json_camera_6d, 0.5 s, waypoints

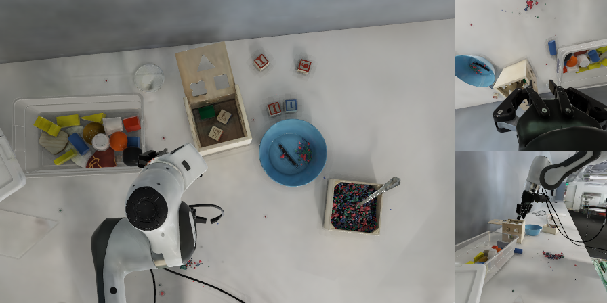R -118 9 1104, 4 -25 97, -99 -15 0, 46. Camera 1301, 0 -7 -100
{"arm": {"position": [-0.118, 0.009, 1.104], "rotation": [-0.149, 0.956, 0.253, -0.988, -0.155, 0.002], "gripper": 0.046}}

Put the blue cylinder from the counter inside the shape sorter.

{"arm": {"position": [-0.173, 0.068, 1.107], "rotation": [0.020, 0.940, 0.340, -1.000, 0.020, 0.002], "gripper": 0.050}}
